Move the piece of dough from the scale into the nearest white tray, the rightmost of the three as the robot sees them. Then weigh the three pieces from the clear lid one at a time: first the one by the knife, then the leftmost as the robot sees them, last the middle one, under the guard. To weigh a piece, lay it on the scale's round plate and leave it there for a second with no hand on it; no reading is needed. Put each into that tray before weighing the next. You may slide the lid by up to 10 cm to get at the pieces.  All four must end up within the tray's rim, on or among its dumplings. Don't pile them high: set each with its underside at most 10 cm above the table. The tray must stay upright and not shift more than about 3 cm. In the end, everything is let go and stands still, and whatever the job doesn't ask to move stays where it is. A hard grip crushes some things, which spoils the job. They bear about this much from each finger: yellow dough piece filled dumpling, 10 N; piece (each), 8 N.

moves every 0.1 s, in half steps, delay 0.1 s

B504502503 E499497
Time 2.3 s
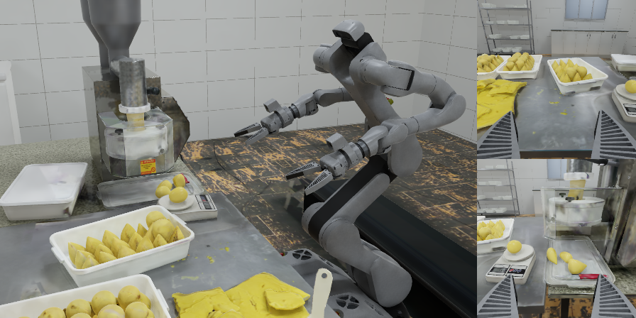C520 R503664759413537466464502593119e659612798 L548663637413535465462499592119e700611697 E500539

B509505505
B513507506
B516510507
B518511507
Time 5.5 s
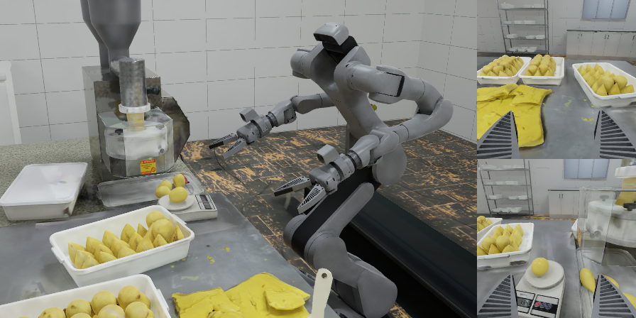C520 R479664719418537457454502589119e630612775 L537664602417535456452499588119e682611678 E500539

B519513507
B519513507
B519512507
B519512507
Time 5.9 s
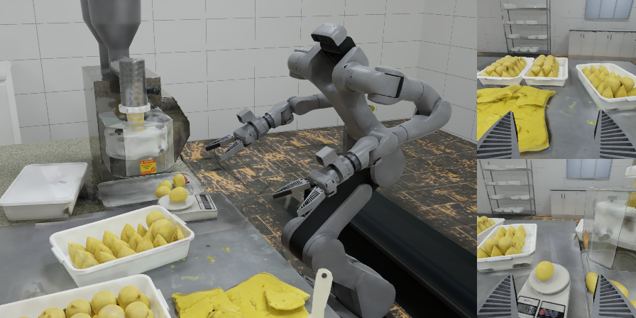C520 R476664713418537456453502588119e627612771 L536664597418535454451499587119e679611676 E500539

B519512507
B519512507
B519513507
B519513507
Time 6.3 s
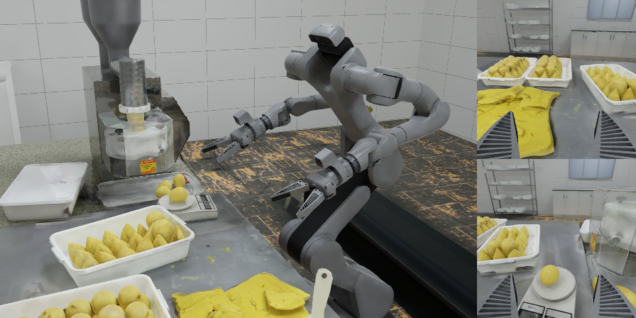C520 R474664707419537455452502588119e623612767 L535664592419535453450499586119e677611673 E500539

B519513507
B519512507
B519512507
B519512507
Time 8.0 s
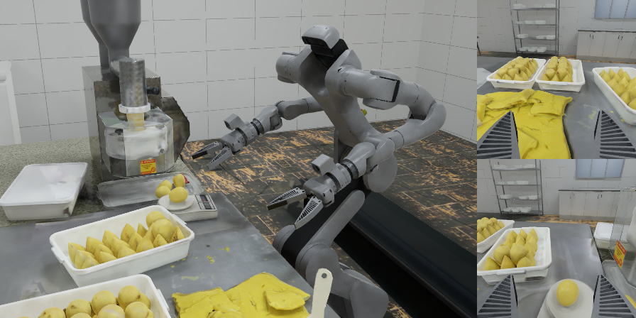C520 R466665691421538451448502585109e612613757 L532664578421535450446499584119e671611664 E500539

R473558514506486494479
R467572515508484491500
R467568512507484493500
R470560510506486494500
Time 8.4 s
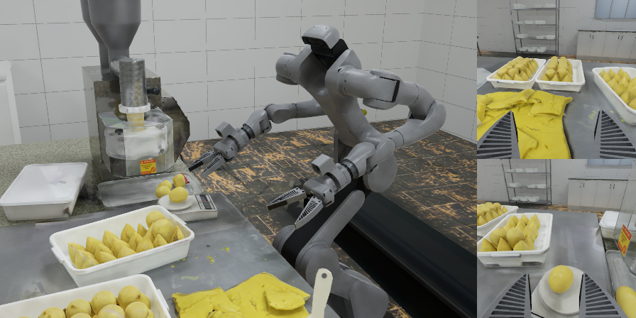C520 R461677694428544446440501580076e604625760 L532664578421535450446499584119e671611664 E500539

R482534506503492495500
R493508500
hold
hold
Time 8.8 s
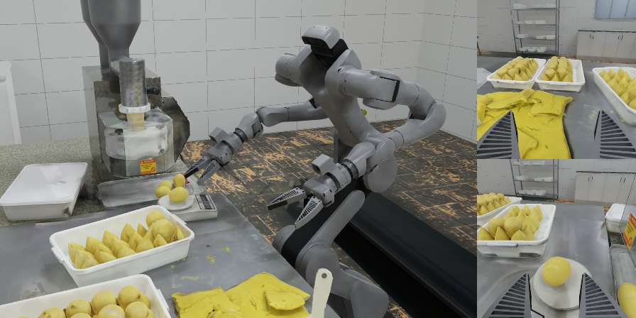C520 R457683696432547444437501577076e596632763 L532664578421535450446499584119e671611664 E500539

hold
R483518485
R465536469
R450546460501498503500
R444546457
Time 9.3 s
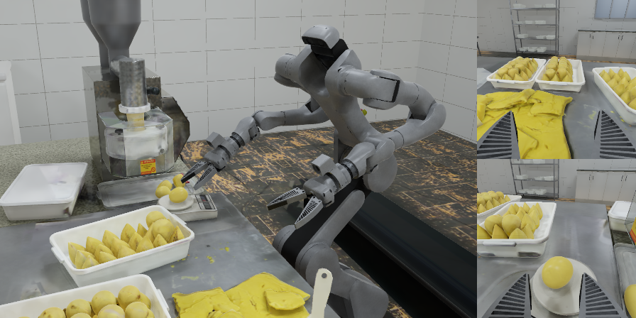C520 R453689692433548443436501577076e592636762 L532664578421535450446499584119e671611664 E500539

R450536463
R459528468
R478516482
R491504495
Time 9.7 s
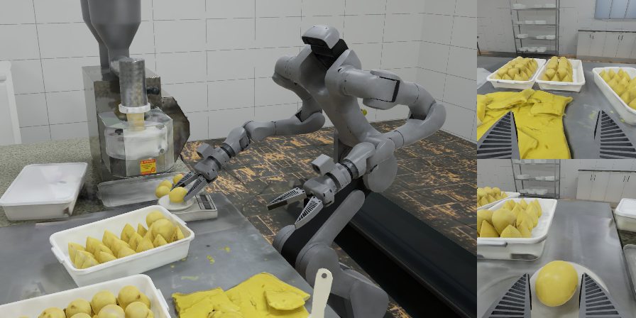C520 R445696685433547443436500577076e583645759 L532664578421535450446499584119e671611664 E500539

hold
hold
hold
R500502500500500500486
R501502498500500500486
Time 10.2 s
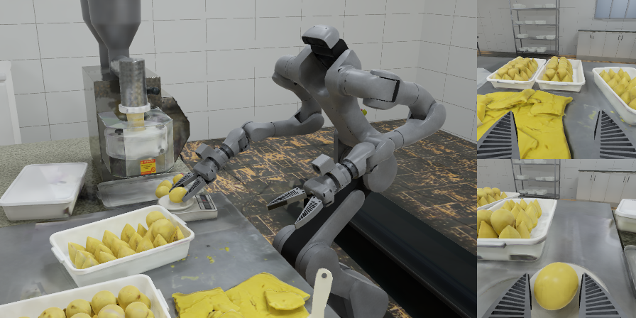C520 R444696685433547443436500577073e582645758 L532664578421535450446499584119e671611664 E500539

R501500498500500500493
hold
hold
hold
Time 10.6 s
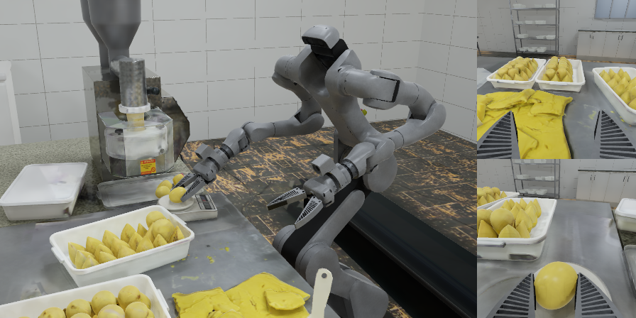C520 R444696685432547443436500577062e582645758 L532664578421535450446499584119e671611664 E500539

R501500498500500500494
R500500500500500500494
hold
hold
hold
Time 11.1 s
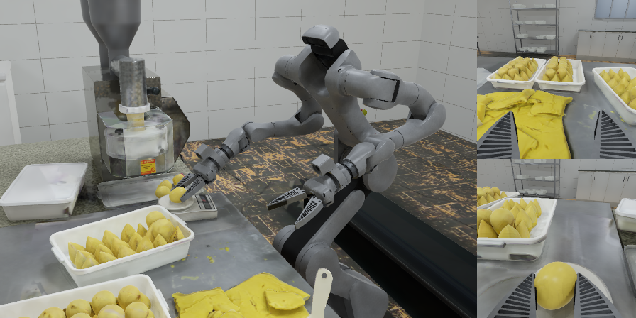C520 R444696685432547443436500577059e582646758 L532664578421535450446499584119e671611664 E500539

hold
R499480497
R497458493
R485434482
R476422471
R458426446
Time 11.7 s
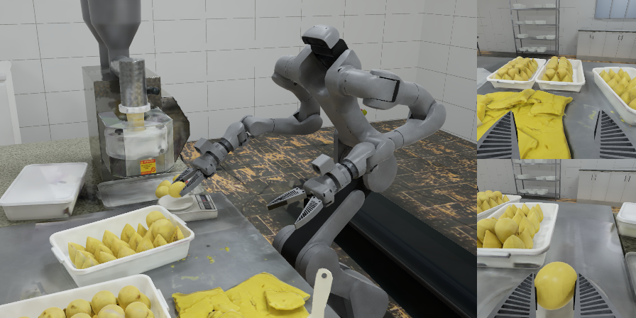C520 R443688681433548443435501576058e578648757 L532664578421535450446499584119e671611664 E500539

R444436426
R436456402
R426474394498504503500
R421484395500506504500
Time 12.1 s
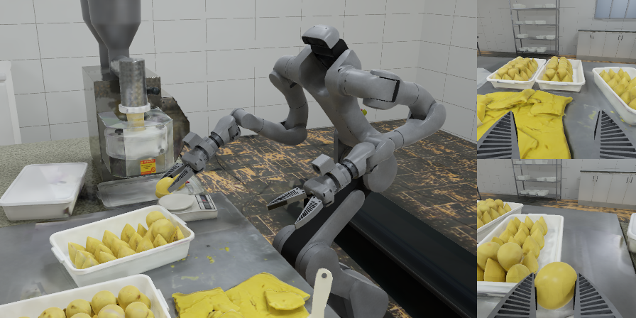C520 R434679665433548443436501577058e562657747 L532664578421535450446499584119e671611664 E500539

R421484395
R421484395
R422484394499504502500
R422486394
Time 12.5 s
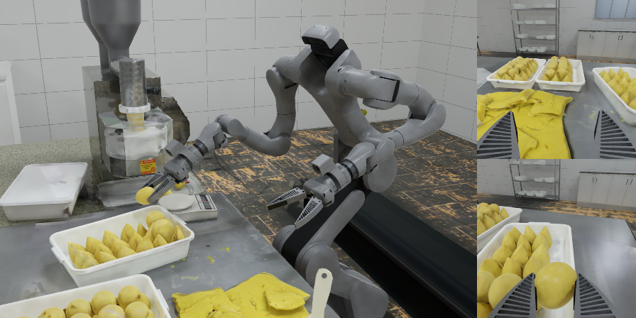C520 R420679643432548445437500578058e544661729 L532664578421535450446499584119e671611664 E500539

R423488392
R423488392498504503500
R424488390498504503500
R428492388
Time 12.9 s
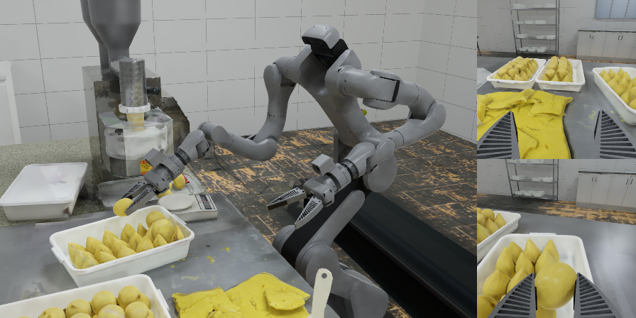C520 R405680621431548446439500579058e530657710 L532664578421535450446499584119e671611664 E500539

R427492390497504501500
R428492388
R430490385
R435490399498502503500
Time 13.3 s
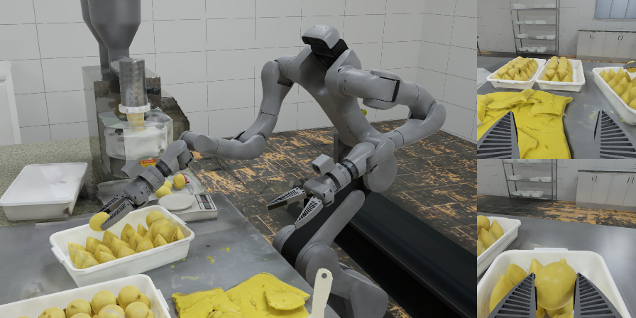C520 R392682600430548447440501580058e518648693 L532664578421535450446499584119e671611664 E500539

R444486412
R468486448
R488482481
R496492500
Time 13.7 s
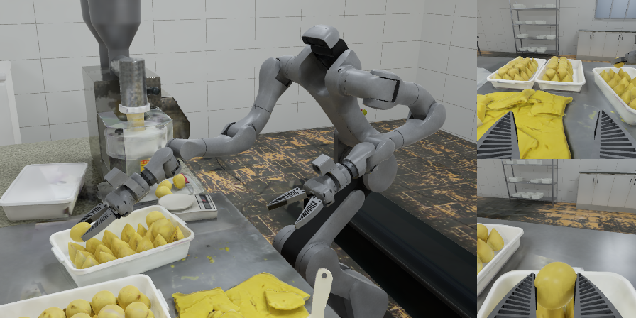C520 R383682586429547447440501580058e510637682 L532664578421535450446499584119e671611664 E500539

R497496501
R497496501
R497496501
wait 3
R499512502
R501524503500502500500
R502532504
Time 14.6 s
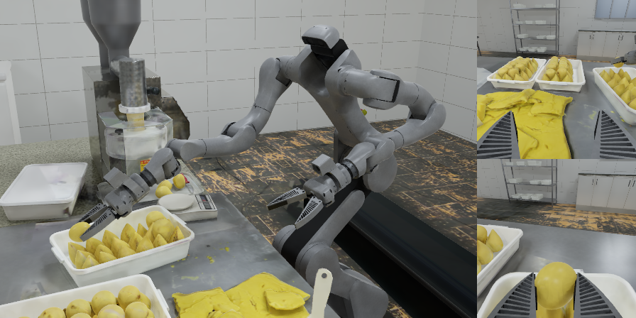C520 R383682586429547448441500581058e510636682 L532664578421535450446499584119e671611664 E500539

R502534504
R501538505501502498500
R504538505
R502522504500502500520
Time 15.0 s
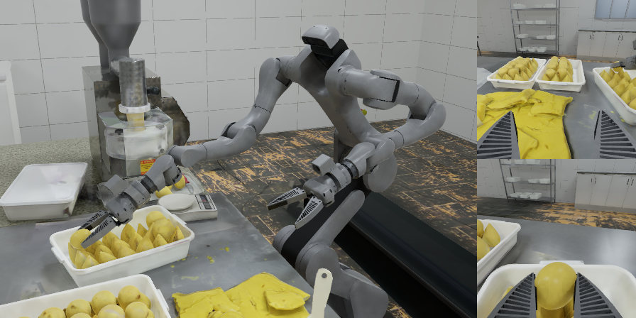C520 R383689586428547449442500581058e510636682 L532664578421535450446499584119e671611664 E500539

R500508504500502500520
R501506503500500500512e493506512
R502508504e493506512
R498506508
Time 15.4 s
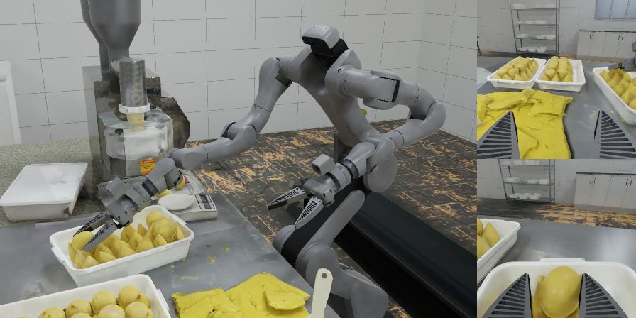C520 R383690586428546449442500582076e510637682 L532664578421535450446499584119e671611664 E500539

R501504503
R504504498
R503504499
R503504499
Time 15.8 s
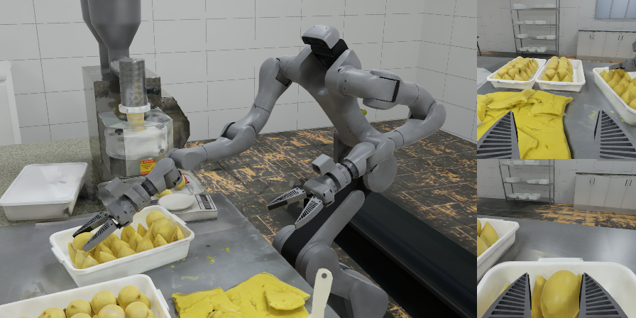C520 R383690586428546449442500582076e509637683 L532664578421535450446499584119e671611664 E500539

hold
hold
hold
R519476514
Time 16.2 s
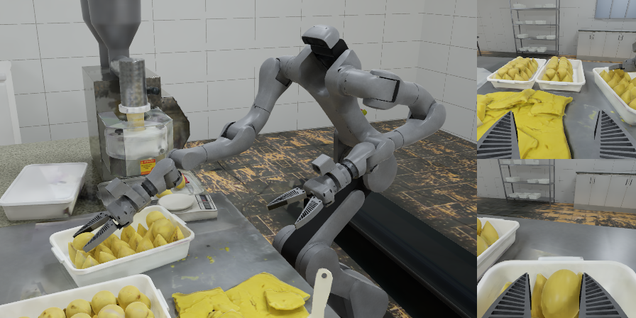C520 R383690586428547449442500582077e510638683 L532664578421535450446499584119e671611664 E500539

R537452527
R556452551
R565456566
R571474588501500498519
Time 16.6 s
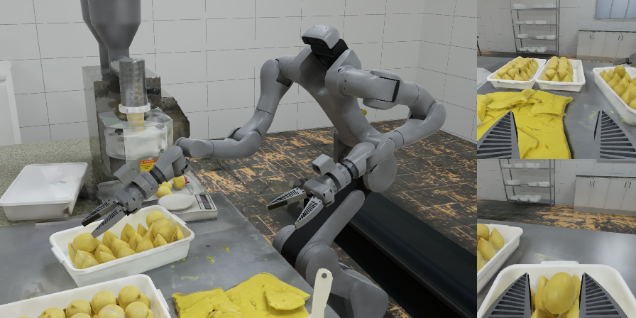C520 R390680593428546448442500581077e516645690 L532664578421535450446499584119e671611664 E500539

R573490603501500498519
R572510619502500497510
R570520623
R570522627
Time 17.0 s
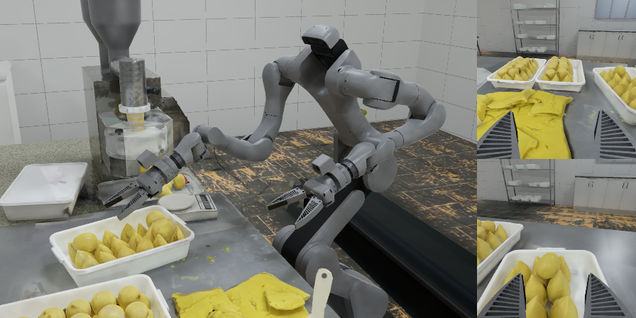C520 R404675612428546448442501581093e528655704 L532664578421535450446499584119e671611664 E500539

R571522625
R573522627503498499500
R574522625
R574522625
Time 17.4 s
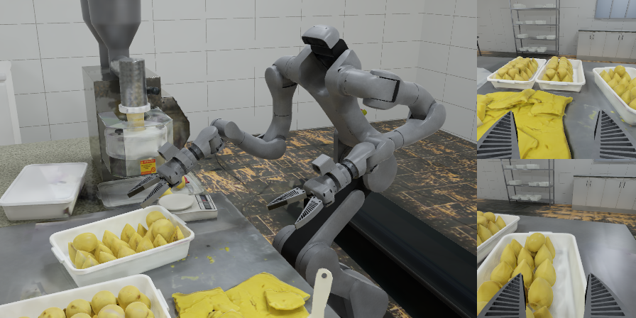C520 R418677637428546447441501581093e543661724 L532664578421535450446499584119e671611664 E500539

R573520622
R575520623502498497500
R576518621
R577518620503498499500
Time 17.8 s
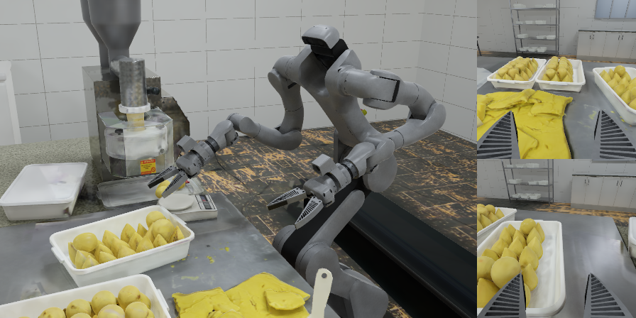C520 R431679661429546447441501580093e561657744 L532664578421535450446499584119e671611664 E500539

R579520621
R579522621502498497500
R576520621
R568522626
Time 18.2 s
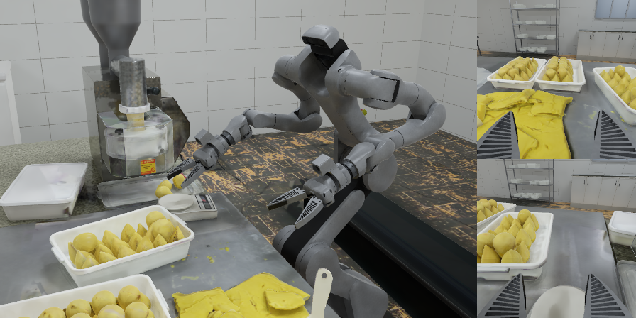C520 R445680685429546446439500580093e582643760 L532664578421535450446499584119e671611664 E500539

R562524629
R549530635
R540530637
R524530637
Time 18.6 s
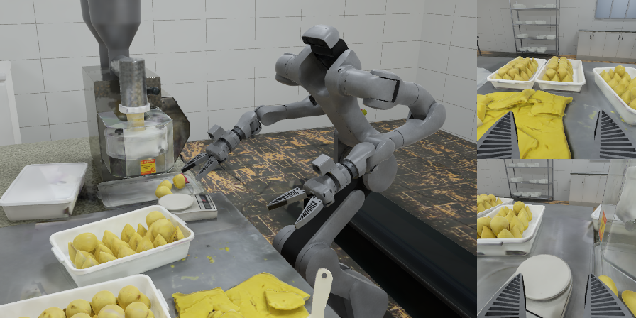C520 R455684711430546446439501579093e597628767 L532664578421535450446499584119e671611664 E500539

R513532639
R496534636
R487536633502504501500
R472534626
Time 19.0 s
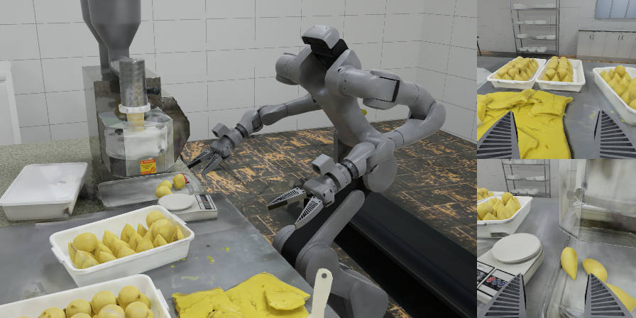C520 R457691739430547447440501580093e596625771 L532664578421535450446499584119e671611664 E500539

R462534624500504500500e441528534
R458528608e440526533
R459524594501502503500
R472512553
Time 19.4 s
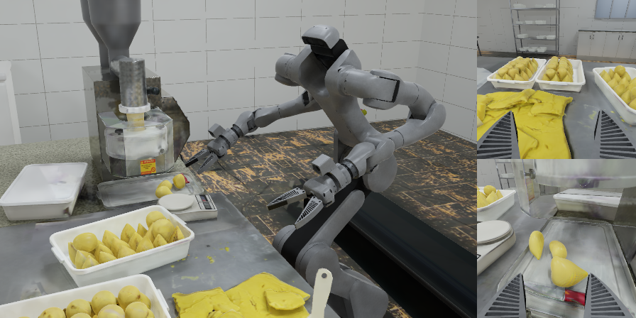C520 R451698763429548448442501581093e587630776 L532664578421535450446499584119e671611664 E500539

R486498515
R495494501
R497494501
R497494501
R496494502
R498496503
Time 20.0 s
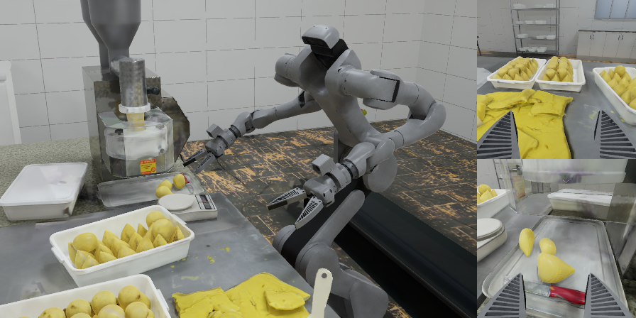C520 R448699767428547449442500582093e583632777 L532664578421535450446499584119e671611664 E500539

hold
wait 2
R481518486
R462536474
R450548463501498498500
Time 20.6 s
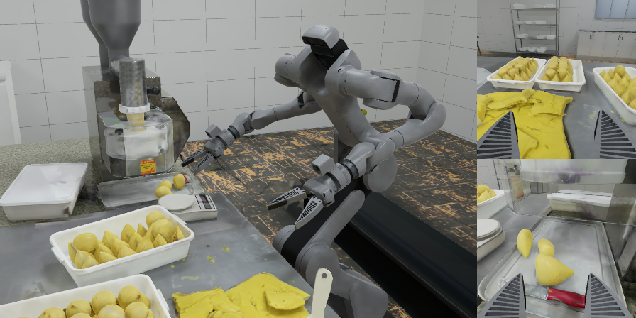C520 R446701765428546449442500582093e581634776 L532664578421535450446499584119e671611664 E500539

R444552461
R451544465
R461534472
R479520485
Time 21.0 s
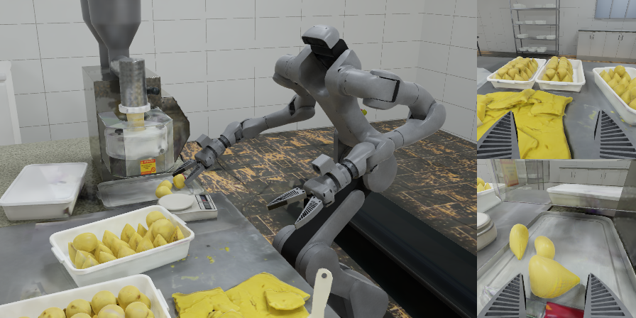C520 R436710759428547448441500581093e573640774 L532664578421535450446499584119e671611664 E500539

R493510493
R501508498
R503508499
R503508499
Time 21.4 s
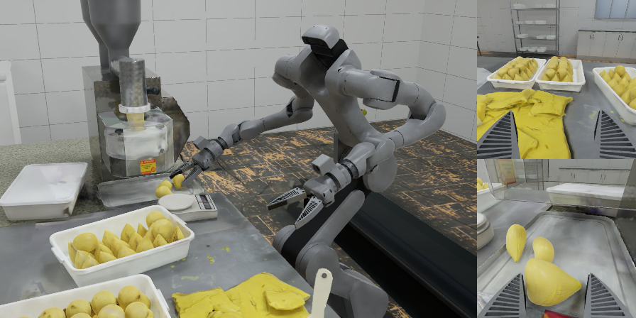C520 R434711757428547448442500581093e571642774 L532664578421535450446499584119e671611664 E500539

R503506499
hold
hold
hold
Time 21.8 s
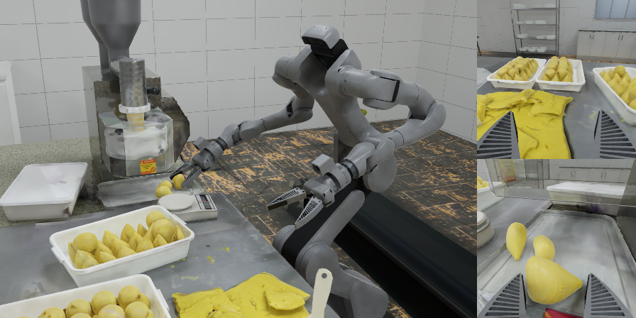C520 R434712757429547448441500581093e571642774 L532664578421535450446499584119e671611664 E500539

R500500500498498499485
R500500500498498499485
R499496497500500500493
R498496499
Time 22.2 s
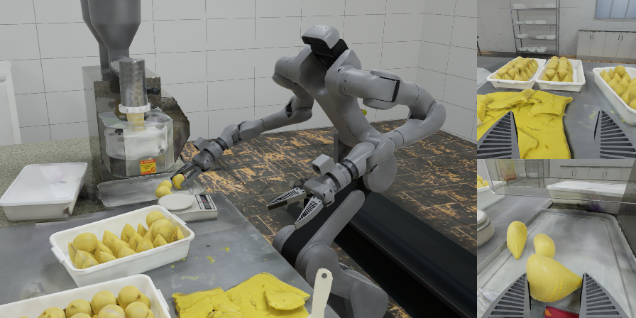C520 R434712757429548448441501581078e570642774 L532664578421535450446499584119e671611664 E500539

hold
hold
R502500501500500500495
R502500501500500500495
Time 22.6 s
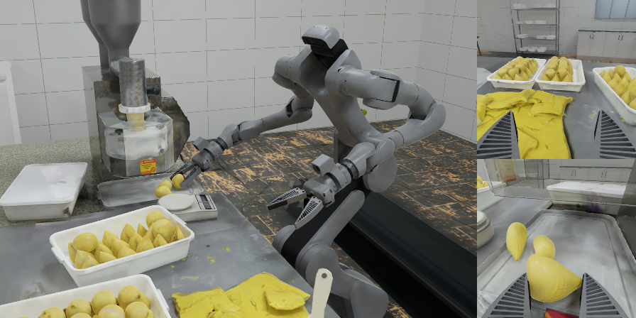C520 R434712757429547448441500581078e570642774 L532664578421535450446499584119e671611664 E500539

hold
hold
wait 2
R503484502
R507470504
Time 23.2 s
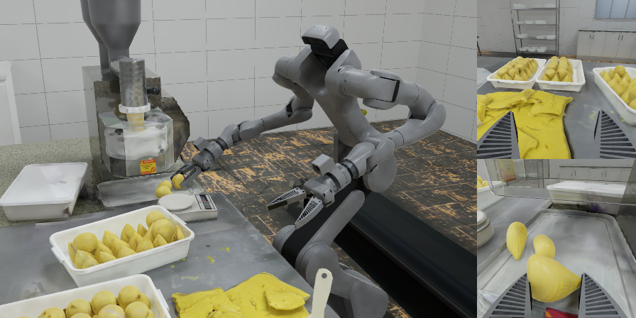C520 R435711757429548448441501581075e571641774 L532664578421535450446499584119e671611664 E500539

R507456507
R509452505
R509446505
R507444507
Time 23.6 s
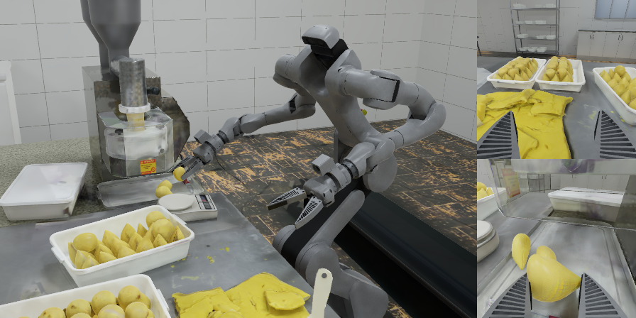C520 R436702758429547448441501581075e574638776 L532664578421535450446499584119e671611664 E500539

R504468505
R502492504
R500500504
R498498503
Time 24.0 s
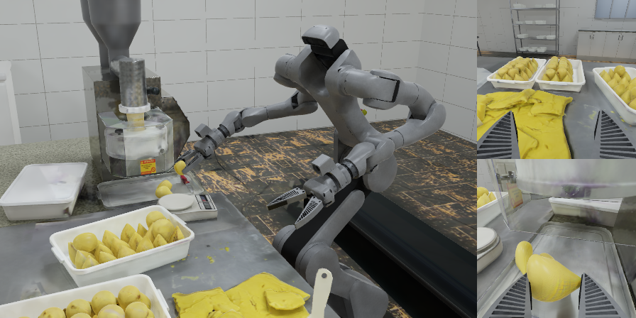C520 R437697758429548448441501581075e577635778 L532664578421535450446499584119e671611664 E500539

R498498503
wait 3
R513496475
R527490448
R547490412
R559488396
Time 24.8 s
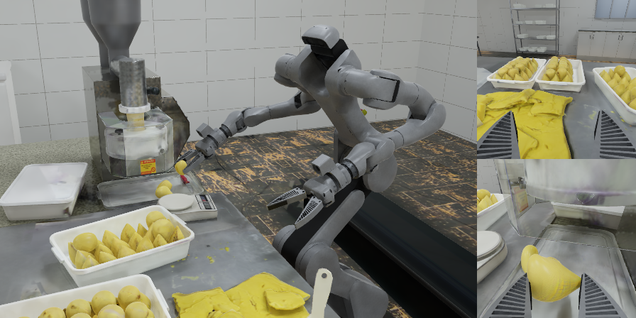C520 R440695751428547448442500581075e581633776 L532664578421535450446499584119e671611664 E500539

R565486385
R565484385
R551484381
R539484379
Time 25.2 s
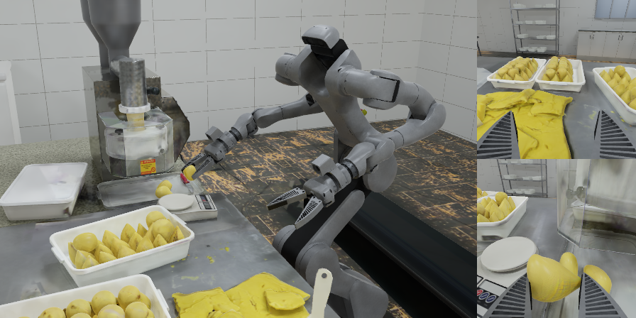C520 R451692728429547448441500581075e593629770 L532664578421535450446499584119e671611664 E500539

R501486379
R471488379
R441488386
R424488395
